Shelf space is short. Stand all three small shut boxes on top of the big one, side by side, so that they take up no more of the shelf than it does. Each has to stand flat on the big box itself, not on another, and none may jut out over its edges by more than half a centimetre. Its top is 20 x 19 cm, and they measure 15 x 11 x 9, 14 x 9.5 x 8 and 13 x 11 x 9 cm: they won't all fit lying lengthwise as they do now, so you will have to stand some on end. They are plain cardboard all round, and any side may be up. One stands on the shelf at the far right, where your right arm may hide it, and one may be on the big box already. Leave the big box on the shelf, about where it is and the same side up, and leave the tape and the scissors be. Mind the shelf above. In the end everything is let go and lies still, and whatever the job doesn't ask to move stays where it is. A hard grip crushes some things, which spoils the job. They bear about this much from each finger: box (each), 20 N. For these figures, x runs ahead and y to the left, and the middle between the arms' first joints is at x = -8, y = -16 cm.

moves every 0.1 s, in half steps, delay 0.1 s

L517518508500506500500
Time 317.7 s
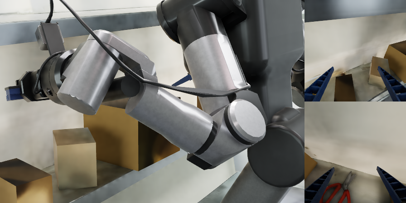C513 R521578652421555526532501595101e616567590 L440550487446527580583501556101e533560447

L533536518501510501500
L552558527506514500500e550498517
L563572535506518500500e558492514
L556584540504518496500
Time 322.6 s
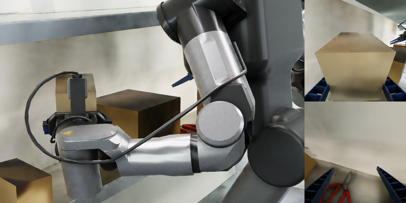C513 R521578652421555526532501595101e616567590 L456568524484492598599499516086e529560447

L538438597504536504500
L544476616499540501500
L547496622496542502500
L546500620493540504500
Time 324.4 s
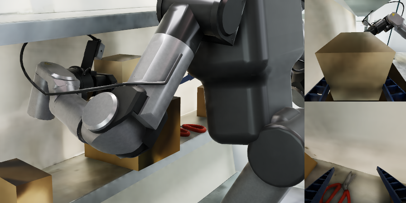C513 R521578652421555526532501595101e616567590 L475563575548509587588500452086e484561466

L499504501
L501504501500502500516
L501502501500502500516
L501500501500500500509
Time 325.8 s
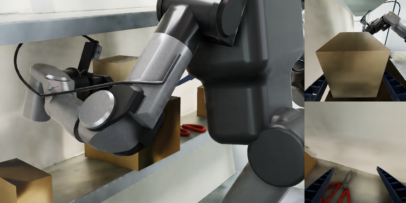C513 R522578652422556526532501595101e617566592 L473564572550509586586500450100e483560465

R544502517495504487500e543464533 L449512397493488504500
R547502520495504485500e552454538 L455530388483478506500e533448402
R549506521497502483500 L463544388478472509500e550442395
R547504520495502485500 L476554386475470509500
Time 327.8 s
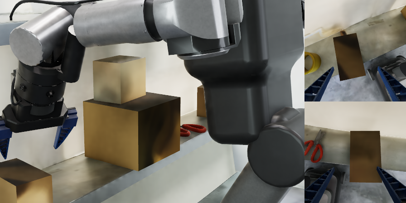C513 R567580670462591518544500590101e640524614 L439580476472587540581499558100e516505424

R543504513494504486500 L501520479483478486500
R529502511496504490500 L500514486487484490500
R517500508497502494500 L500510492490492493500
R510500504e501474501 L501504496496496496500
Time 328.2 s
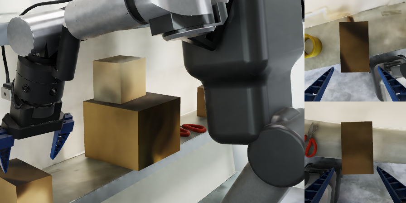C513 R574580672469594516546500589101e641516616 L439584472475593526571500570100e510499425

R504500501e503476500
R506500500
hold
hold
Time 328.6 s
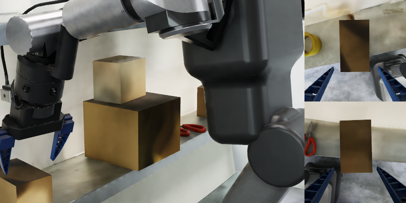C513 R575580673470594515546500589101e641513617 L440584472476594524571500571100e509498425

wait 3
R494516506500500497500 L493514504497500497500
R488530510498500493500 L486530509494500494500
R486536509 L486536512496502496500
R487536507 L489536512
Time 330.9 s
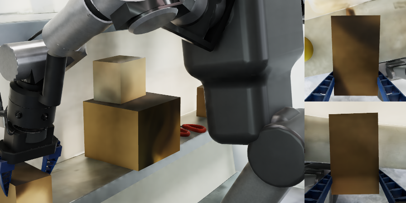C513 R570594676473595515546499589087e637514624 L435598475478595521571501571075e495496429

R500500500500500500505
hold
hold
L500500500500500500507
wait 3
R502492486504496510500 L513490504507504507505
R504484473509490520500 L527478509514510514500
R509476459513486529500 L541468515522514518500
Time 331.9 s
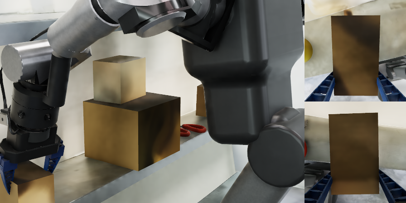C513 R570593674468593516543499590087e639516619 L437597476476594525573500568074e501498427

R509470450515484536500 L549460519527516523500
R511468445515486539500 L553456517530516523500
R510466449514486541500 L553456517529514522500
R506466453511486541500 L549456519530514520500
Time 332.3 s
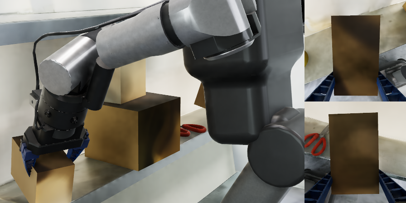C513 R571587663442579519529499596087e647525596 L448589480467582547582500557074e525507424

R500468459511486541500 L549456521532516519500
R492468465510486542500 L543456524533516520500
R486466468507488542500 L540458527533514518500
R481466471507486542500 L539460532534514516500
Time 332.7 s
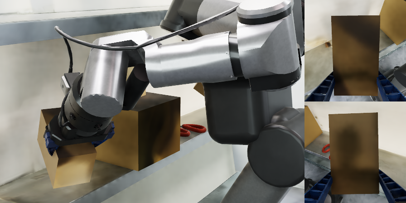C513 R570580653419557514517499599087e645535580 L459580485465564568589500546074e545519429

R477468472505486544500 L536460534534516516500
R473466477503486544500 L535462539536516515500
R468468475503486544500 L535464542534516513500
R464468477501484545500e482528519 L532466544536518512500
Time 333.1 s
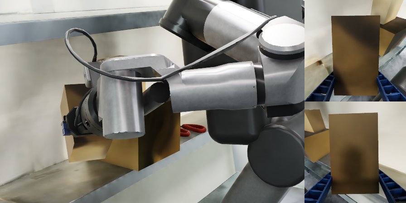C513 R565573646404529506506499600087e639545578 L467572493469540586594501534074e552530435

R461468480500484544500e487522526 L531466546537518510500
R461472474497482541500 L530466550537518508500
R455470471495480543500 L530468553537518508500
R448470465495476540500e474528536 L527470556536520506500e472526501
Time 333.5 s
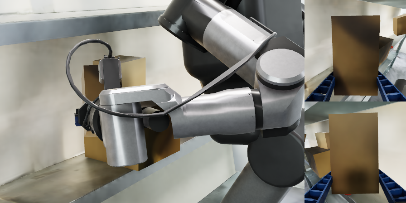C513 R557566640400498493493499600087e634552582 L474565503479514597598500521074e551540439

R444470458495474537500e478520540 L524470556535522503500e462520494
R438478441492466528500 L523478557530528501500
R432480430491462524500 L520480560527532501500
R429486418496456513500 L511484561523536499500
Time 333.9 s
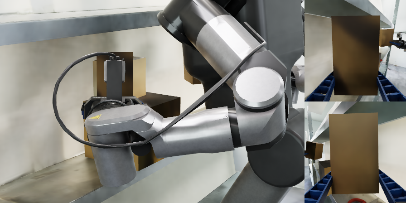C513 R545561629408473473472500596087e630556590 L480559515497489599600500503074e542546439

R428494413499454501500e485498565 L504492559518538498500e394524490
R430496408503452497500e482494568 L494502555508540500500e372510489
R433500406506452494500 L490512551501542499500
R440500418507458493500 L488508544500538500500
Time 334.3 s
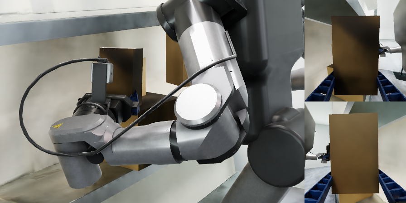C513 R531560611421472445443501582087e626556603 L480558527524479595597499475074e521552439

R449496432507466496500 L488508538499532501500e392498518
R463496451506476497500e474490553 L491506527499522501500e417486509
R474496467504482498500e484484549 L495506517497516500500
R490502482501490499500 L497504509500508500500
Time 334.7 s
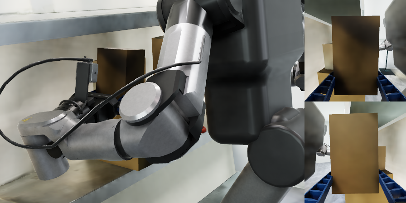C513 R522560599434477428426500568087e620557612 L478560534543480588590499456074e502553442

R496498496
Le496492496
Le496492496
hold
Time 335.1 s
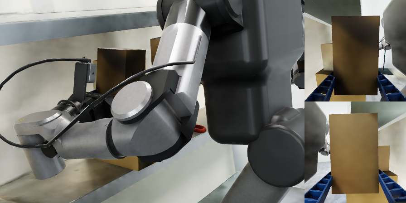C513 R521560597436477427425500566087e619556615 L478560534545479587589500454074e499553443

hold
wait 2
R488504486499496501500 L507502515503504497500
R478508474497494503500 L516506529507510496500
R466510460494490506500 L525510546510514496500
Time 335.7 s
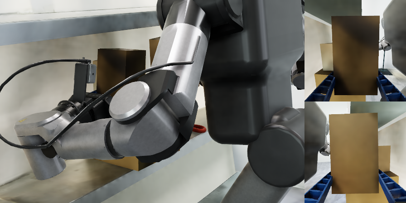C513 R520560596437476426424500564087e617557616 L479560536546478586588499453074e498553445

R458510452492488506500e451522514 L531512557511518494500e461522543
R458510454492488506500e452516518 L528510554510516493500e461514541
R465512461496490504500 L522510546506512494500
R470508474 L516506535504506498500
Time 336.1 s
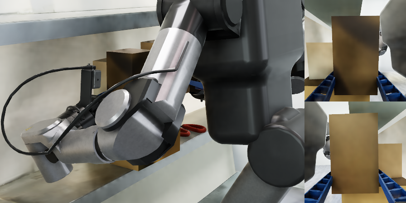C513 R512563587444470423419500559087e609561617 L484563547553470579583499444074e492558453

R477506481 L512506528
R486504489 L505506518e484492502
R491504492e495492514 L505504513e482486496
R494502494e499490516 L504504504
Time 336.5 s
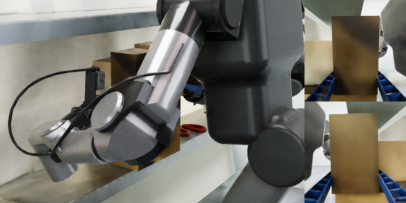C513 R508564584445469422418500558087e605563617 L486564552554469578582499443074e490559456

R500504497
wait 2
R497500497 L501500501
R496502496499498499500 L502500504
R497504497 L502502504
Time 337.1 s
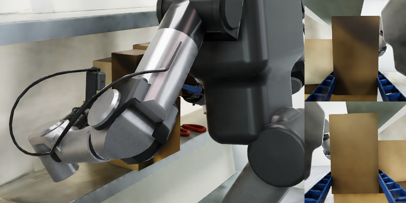C513 R507564583445470422418500557087e604562619 L486564552555469578582499442074e489558456

R499506499 L503504503
Re499494510 Le490492496
Re500492511 Le490490496
hold
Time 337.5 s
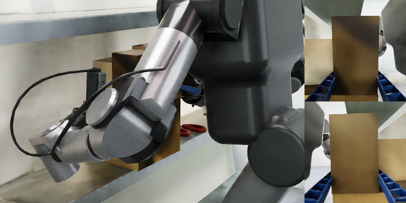C513 R507565583445469422418501557087e603562619 L486564553555469578582499442074e488558456

hold
hold
R501500499500500500514 L500500500501500499514
R501500499500500500510 L500500500501500499512
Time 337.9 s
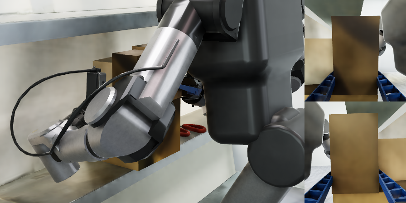C513 R507565583446469422418501557089e603561620 L487565553555469578582499442076e487557456

R500500500500500500505 L500500500500500500507
hold
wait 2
R507500510507500496500 L493500490493500504500
R513500518514500491500 L485500481486500509500
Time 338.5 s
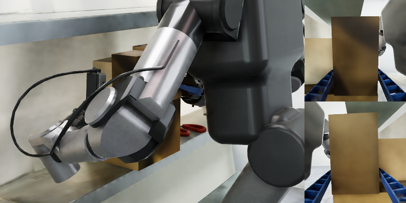C513 R507565583445470422418501557097e604561621 L486565553555469578582499442086e487557455

R523502533520500488500 L477502467482498513500
R531502543521500487500 L472504457479498516500
R534502549521502487500 L466504451478498515500e479432458
R534502549519504485500 L463504451479496513500e482432461
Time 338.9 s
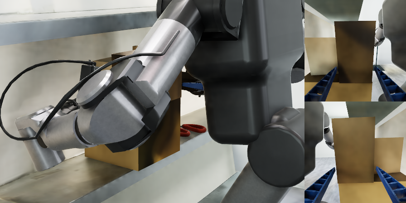C513 R512565590444486419418500557097e610553626 L481565546556485581582499443086e484548448

R525502538512506490500 L475504462485496510500
R519500526508506494500 L482502475490494507500
R510500512e513478510 L491500489496496502500
R503498506e503486508 L498500496
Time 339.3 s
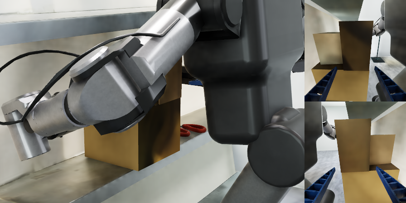C513 R516566597440496420420500560097e615545630 L477565539555496584584499445086e482539443

hold
hold
hold
hold
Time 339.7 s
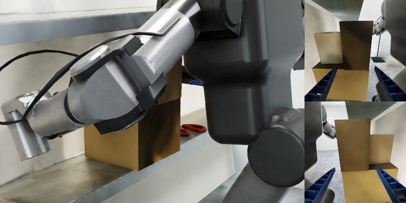C513 R517566598440497420420501560097e616544630 L477565539554497584584499446086e483538442

hold
hold
hold
hold
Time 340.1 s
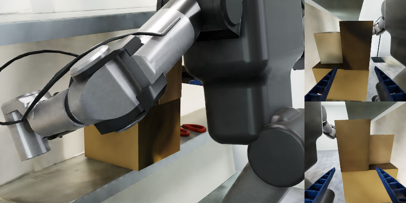C513 R517566598440497420420500560097e616544630 L477565539554497584584499446086e483538442

hold
hold
hold
hold
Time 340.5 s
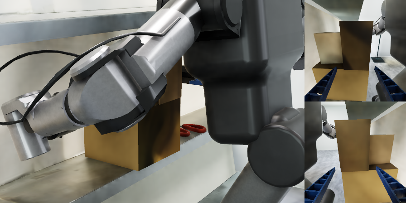C513 R517566598440497420420500560097e616544630 L477565539554497584584499446086e483539442

hold
hold
hold
hold
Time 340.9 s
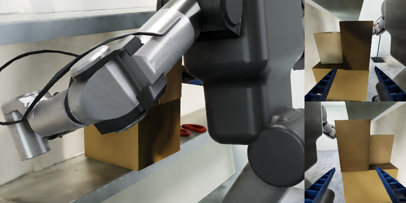C513 R517566598440497420420500560097e616544630 L477565539554497584584499446086e483539442

done
